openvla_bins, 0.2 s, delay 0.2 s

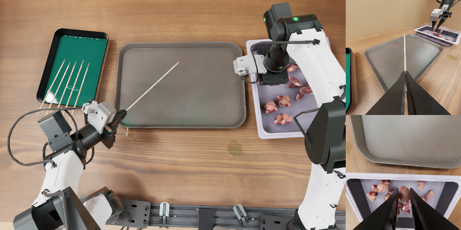R 260 -104 848, -3 32 95, -8 -94 32, 23. L -141 -3 819, 67 -52 53, 72 63 -30, 3. Camera 880, -4 -30 -95

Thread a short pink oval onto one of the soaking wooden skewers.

111 133 126 127 127 124 33 143 138 129 127 135 146 0
